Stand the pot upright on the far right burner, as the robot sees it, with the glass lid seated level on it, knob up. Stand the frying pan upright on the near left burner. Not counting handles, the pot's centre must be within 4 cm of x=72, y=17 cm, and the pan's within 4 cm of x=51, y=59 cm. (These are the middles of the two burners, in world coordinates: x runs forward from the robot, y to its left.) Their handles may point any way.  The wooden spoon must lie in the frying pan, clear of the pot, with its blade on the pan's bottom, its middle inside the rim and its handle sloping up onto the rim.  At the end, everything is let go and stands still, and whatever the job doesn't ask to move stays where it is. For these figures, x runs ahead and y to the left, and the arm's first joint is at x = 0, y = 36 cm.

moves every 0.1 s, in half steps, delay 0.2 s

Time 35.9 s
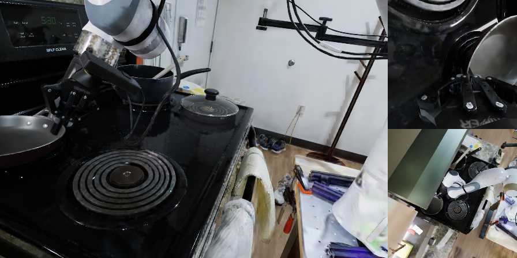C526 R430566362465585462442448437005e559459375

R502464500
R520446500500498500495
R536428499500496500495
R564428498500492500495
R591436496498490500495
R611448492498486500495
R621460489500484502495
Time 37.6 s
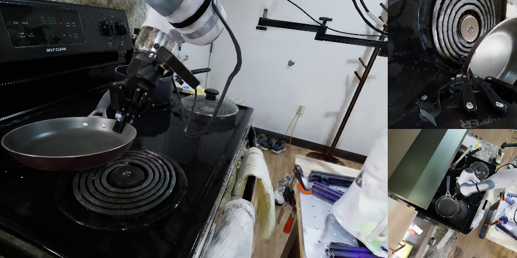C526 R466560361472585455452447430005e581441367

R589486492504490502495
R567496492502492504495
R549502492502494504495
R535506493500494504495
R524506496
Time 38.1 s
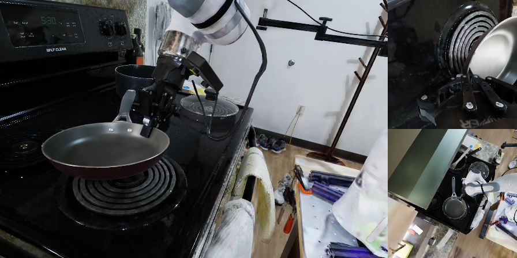C526 R480561360475586455456448427005e588437359

R516502499
R510502499
R504504500501500506495
R502508500501500506495
R500506500499500506495
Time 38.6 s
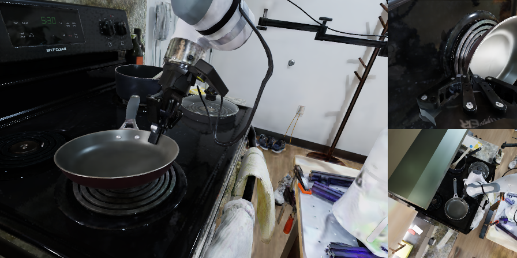C526 R484564359477586454457449426005e589436358

R500502496499498506495
R500498496499498506495
R500498496499498506537
R500498496499498506537
R500498496499500506535
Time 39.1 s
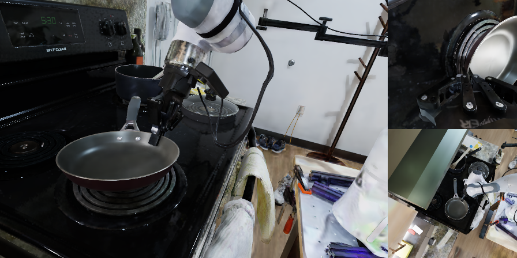C526 R484565360476586455457449426006e588437359

R502498498500500504526
R508500501500500500518
R510502503502500500510
R510504501
R510504499
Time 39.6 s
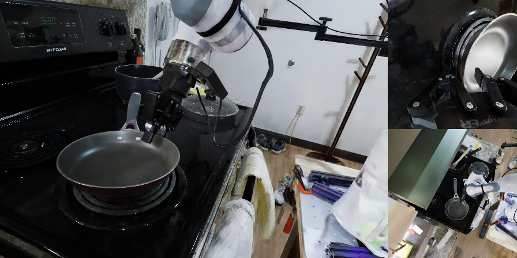C526 R483564359474585454458447426041e588437359

R508502499
R504500500
hold
hold
hold
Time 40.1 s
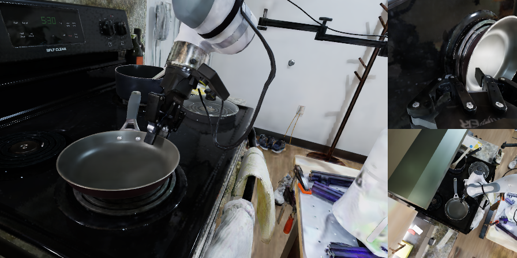C526 R484565359474585454458448426042e589436358

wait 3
R503484506
R509470515
R515446529
R525428540498502496500
R525420554497510494500
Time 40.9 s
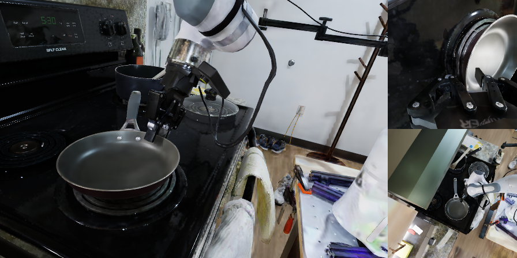C526 R484564360473586456458448425042e590436357

R524418564497516492500
R518428572497526488500
R513440577497534484500
R511454583498540480500
R508466587498544478500
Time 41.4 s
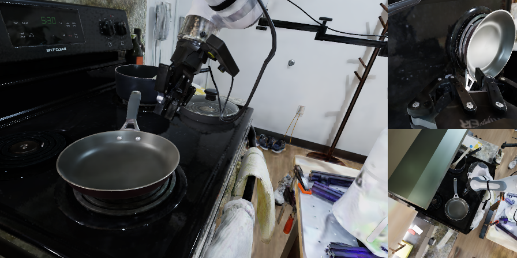C526 R487553370471586458452449429042e596434350

R508470591498546476500
R506474593498548476500
R504474595498550476500
R501476597498550476500
R499476598500550476500
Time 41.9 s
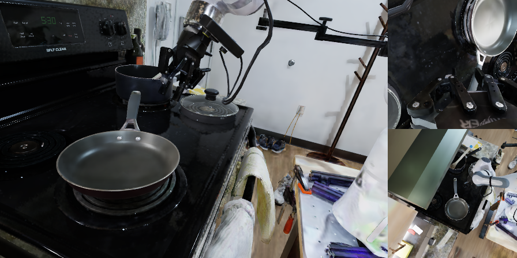C526 R488545388468589469426456449042e598433348

R497480600500550478500
R493482600498550478500
R491486602498552478500
R491486604498552478500
R491488606498552478500
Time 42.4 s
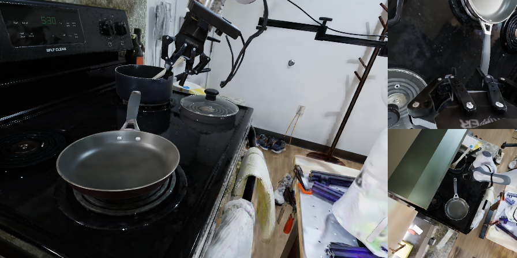C526 R490541402470593479410465472042e598433350

R492488608496552478505
R492488608496552478505
R495490606496552478500
R497490606496552478500
R499490606494552477500
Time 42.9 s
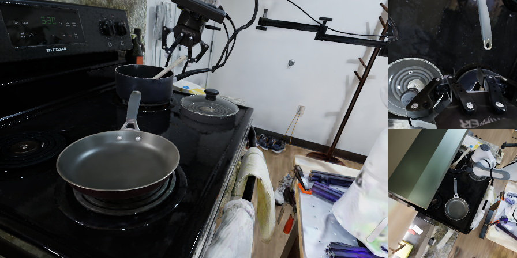C526 R489536421476597491403476507048e596435358

R499490606494552475500
R498490608496552476500
R496492610496552476500
R496496610496550476500
R496500612496548476500
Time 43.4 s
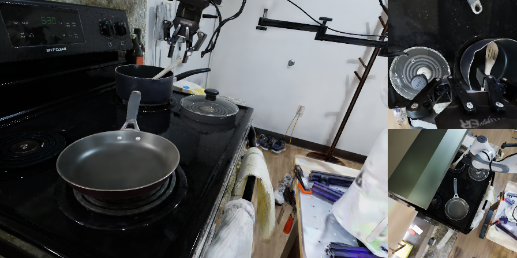C526 R489531438484599497408486538048e593438369

R498504614498544478500
R498508618498540480500
R500512618498534480500
R502514615500528482500
R500516592499522484500
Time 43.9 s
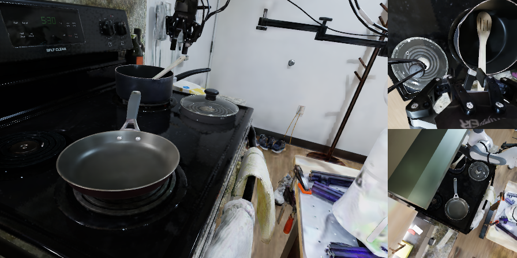C526 R489528455492600500421494561048e587443380

R501518582499516486500
R504520573499512488500
R506518569499510488500
R508520565501510488500
R509520553501508488500
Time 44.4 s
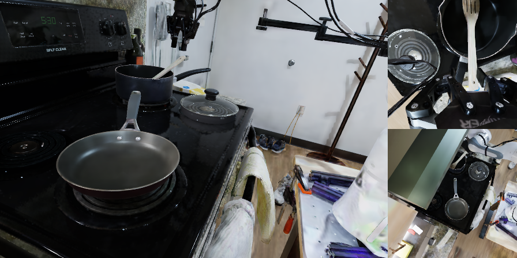C526 R488527467494600499427496568048e583450389

R510520547501506488500
R512520541501506486500
R512520541501506486500
R514522541501506488500
R514522541501504488500
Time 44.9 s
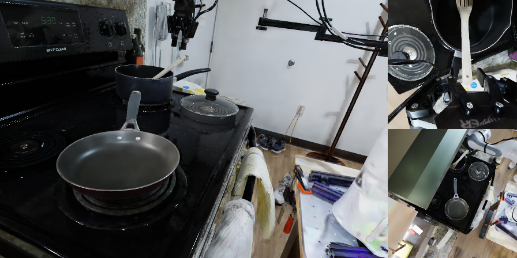C526 R488527474495600499428497569048e580454393

R517524540501504488500
R515522533501504488500
R516522527501502488500
R516522524501502488500
R516522522501502486500
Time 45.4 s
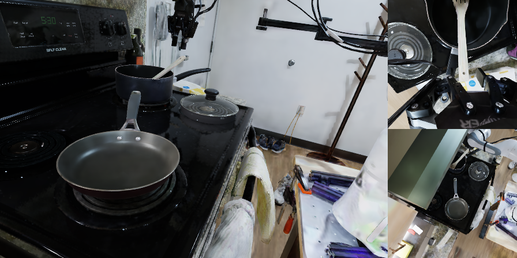C526 R487527477494600499429497570048e579457395

R518522522501502486500
R518522522501502486500
R512518519501502490500
R505512514
R501504508
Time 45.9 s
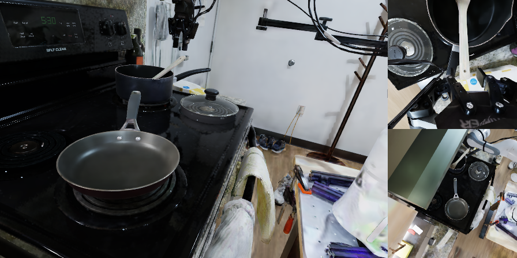C526 R489529479499600499429500570048e578459396

R500496502
R500494498
R502494498
R502498496
R502500496
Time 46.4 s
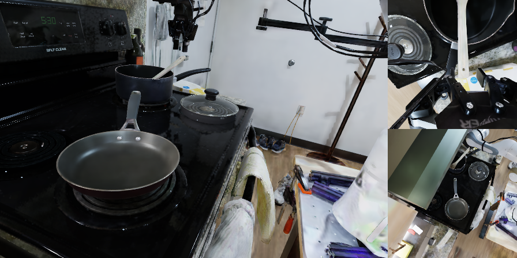C526 R489530480500600499429501571048e576461398

R504500496
R504500496
R502500496
R502500496
R504500496
R504500496
R502500496
R502500496
R502500496
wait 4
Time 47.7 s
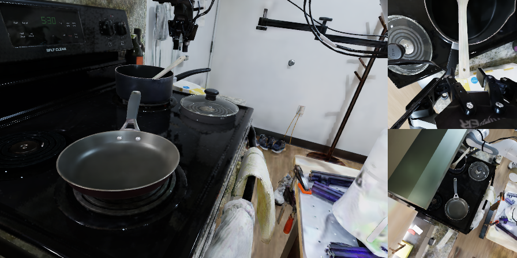C526 R489530480501600499429501571047e576461397

hold
hold
R498512504
R496522502
R494540501
R494552501
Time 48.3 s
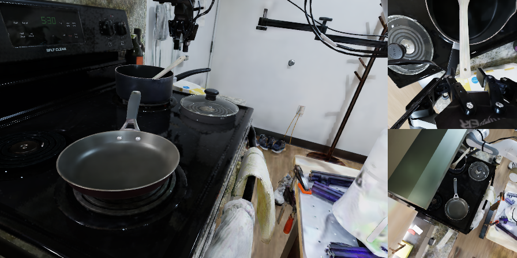C526 R490530479501600499429501571047e576460397

R494550501
R494546501
R494538503
R492532505
R492526505
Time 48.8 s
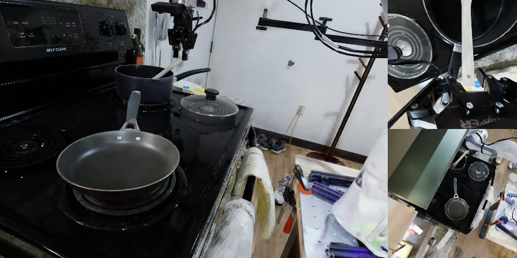C526 R490538479502600499429502571047e576460397

R492524505
R491524507
R491524507
R489520507
R489514507
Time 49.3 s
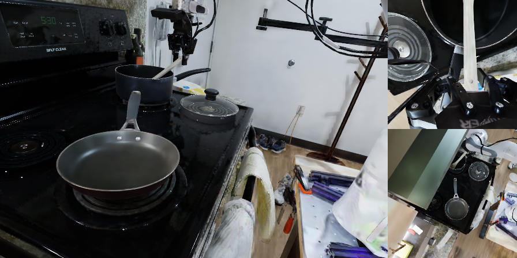C526 R490542478502600499429502571047e577460397

R489510507
R489506509502498504460
R489504509502498504460
R489504507502498504460
R492504505500498502464
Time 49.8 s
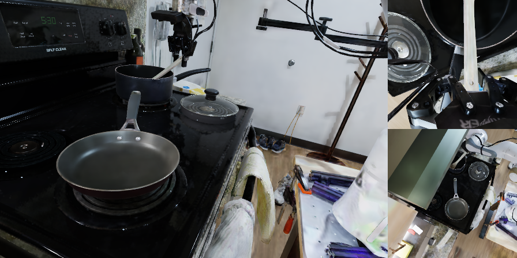C526 R490544478502600499429502571045e577460397

R494504503500498502473
R494504503500498502474
R494502503500498502474
R496502502
R496502502
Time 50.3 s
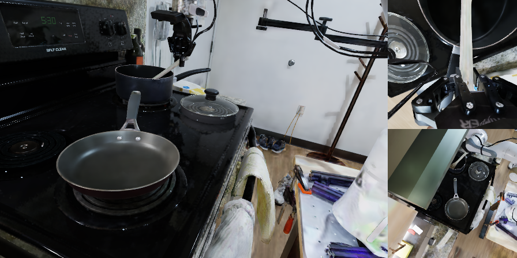C526 R489544479500600500429500571026e577460398

hold
hold
hold
hold
R498484500
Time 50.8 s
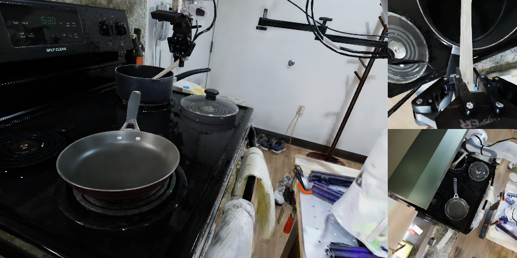C526 R489544479500600500429500570026e577461398

R500466500498500500490
R507440509489500509490
R517418514478500518490
R526408502470500525490
R529408491465500531490
R522434454472498524490
R515458421481496514490
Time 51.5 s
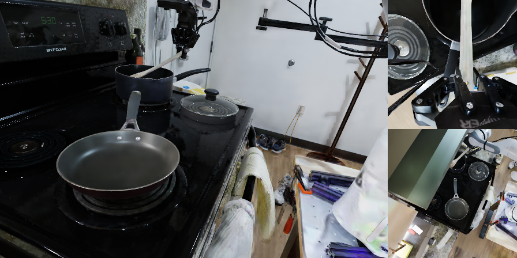C526 R491535482491599492429499570026e580460399

R510474392490496505490
R511484373494496499490
R517488371
R527490376500500498490
R535492381
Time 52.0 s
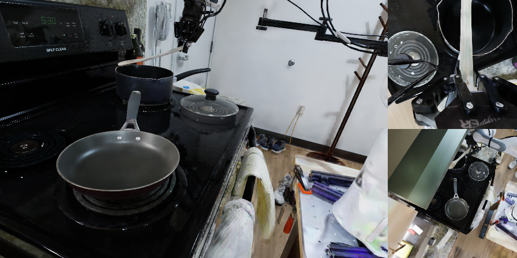C526 R491530472483597482426499567026e585455397

R539494383500502498490
R538494385
R538494387500502500490
R536496389
R536496391502502500490
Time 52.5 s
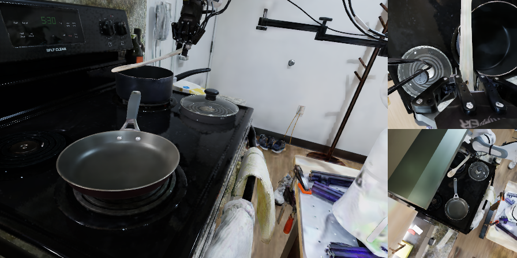C526 R491530453484597481424501565026e589445385

R536498391
R536500393502500500490
R534502393
R531504394
R529508396504502502490
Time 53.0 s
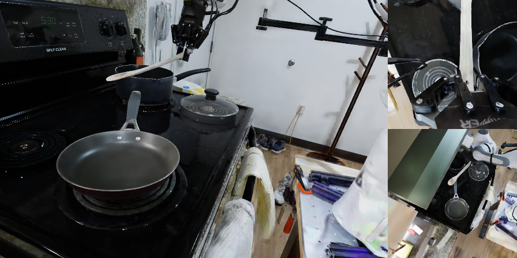C526 R493531436485597480423501564026e592439373

R529510396
R529512398
R529512398504502502490
R529514400
R529516402
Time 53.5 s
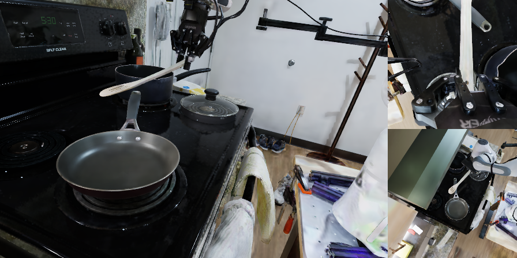C526 R495534417486597480421502561026e595435360

R527518404502504502490
R526520406
R526522408502504502490
R524522408
R524526412504504504490
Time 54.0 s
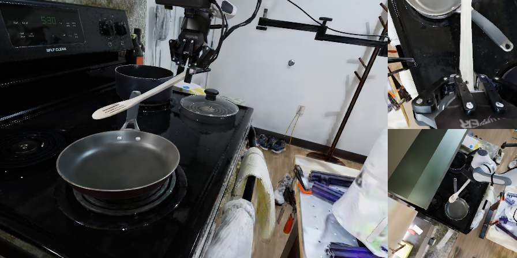C526 R496539399487597479420502559026e598433350

R524530414504506504490
R523538424504508502490
R522540436502508502490
R520536452502510502490
R517530465502510502490
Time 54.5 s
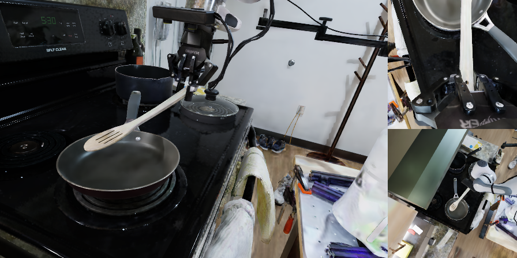C526 R498546383487597479418501557026e601433343

R514526475502510502490
R512520479500510502490
R510518483500512502490
R507516485500512502490
R505516488500510502490
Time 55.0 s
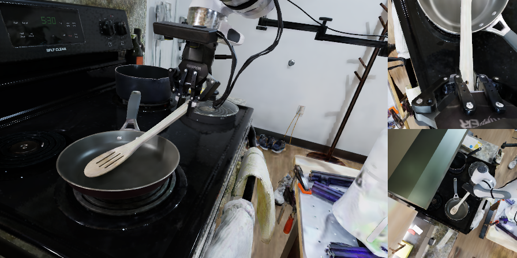C526 R499553378487597480417501556026e601433341

R503516488498510502490
R503518490498510502490
R501514492498510502490
R501510494498510502490
R501506494498510502490
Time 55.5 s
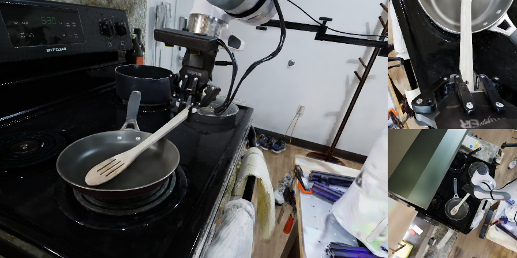C526 R500556377487597481418500557026e601433341

R503502494498510502490
R503500494498510502490
R503500494498510502490
R503500494498508502490
R504498498500506502490
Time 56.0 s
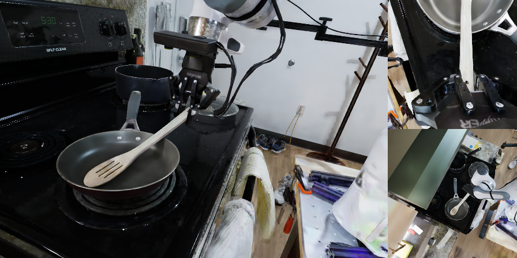C526 R500557376486597481418500558026e600433342

R504496500
R506496503
R504494502
R504494502
R502496500
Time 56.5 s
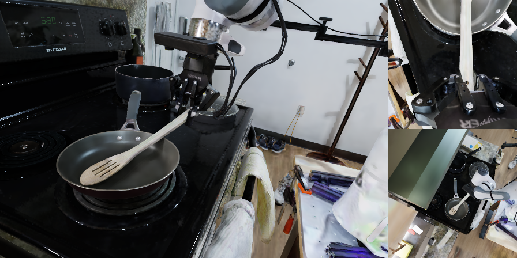C526 R500557376485597480420500560026e600433342

hold
hold
hold
hold
hold
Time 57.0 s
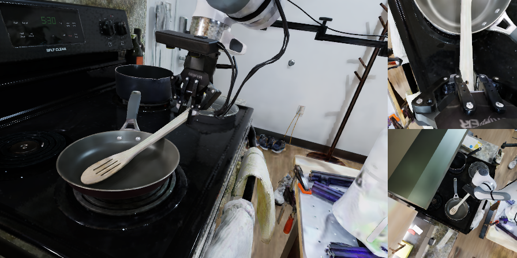C526 R500557376485597481420499560026e601433341

R500500500498500498524
R500498500498500498524
R500498500498500498524
R500496500498500498517
R502480504498500498509
R505462507
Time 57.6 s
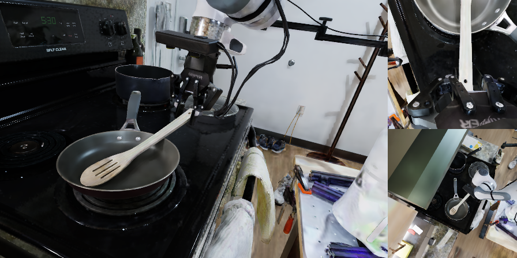C526 R500557376485597481420499561045e601433341

R512442523500494498500
R517428540504490498500
R525440562508480497505
R531458579510472495505
R536480594513466493508
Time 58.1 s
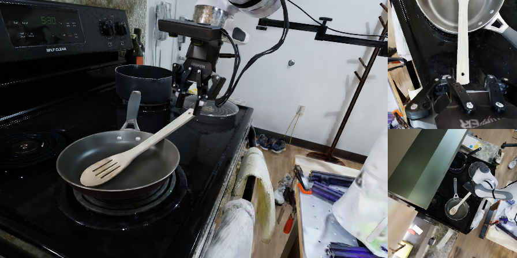C526 R501550379485597481420499560051e604433338

R535494600513464491500
R533502601513464491508
R529504601511462491500
R527506601511462491507
R525506603509462491500
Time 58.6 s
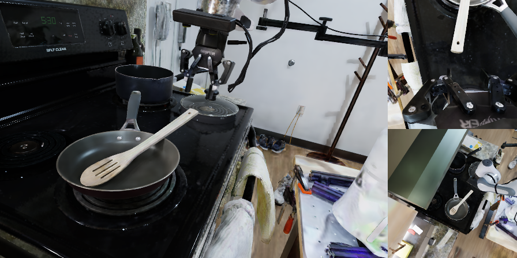C526 R508545394489599487411496546062e605433339

R525506603509462491507
R525506605509462491500
R525506605511462491507
R527506605511462491500
R525510605509466491505
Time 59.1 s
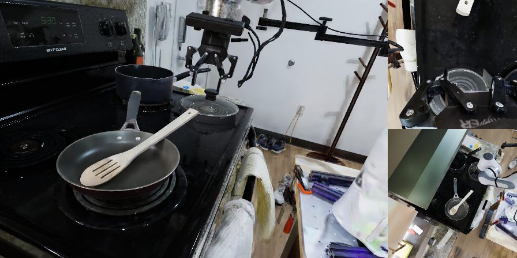C526 R513545411494600494404496527071e603433345

R523510602509470493500
R515512580507476493500
R512512573505482494500
R508514567504484496500
R508512565504486496500
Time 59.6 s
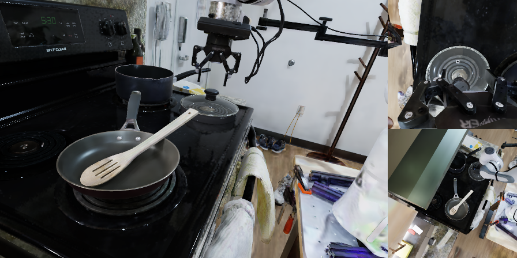C526 R518546426498600498401498512077e601433352

R509512561504488496500
R503512553504490496500
R502512546502490498500
R502512544502490498500
R502510544502492498500
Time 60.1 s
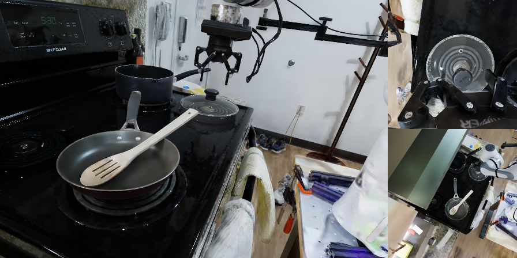C526 R521547433499600498400499509077e600433356

R504510545504492498500
R504510545504492498500
R504510543504492498500
R501510536504492498500
R499510532504492498500
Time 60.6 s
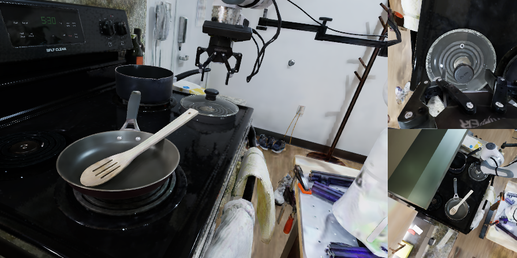C526 R521548436499600498400499508077e599434358

R498508528504492498500
R498508528504492496500
R498508528504492496500
R498508522502494498500
R497506514
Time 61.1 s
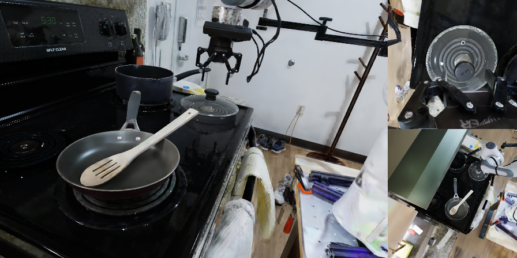C526 R522548438499600499400499508077e599434359

R497504506
hold
R498498498
R500496496
R502498496
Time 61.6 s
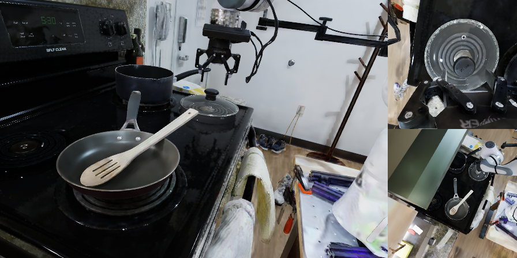C526 R521549441500600499400500505077e598435362

R502498498
R504498498
R504498498
R504498498
R502498496
R502498496
R502498496
R502498496
R502498496
R502498496
R502500496
R502500496
R502502496
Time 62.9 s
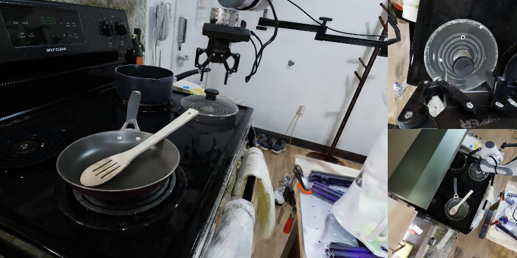C526 R521549441500600500400500505077e598435362

R502502496
R502502496
hold
hold
hold
hold
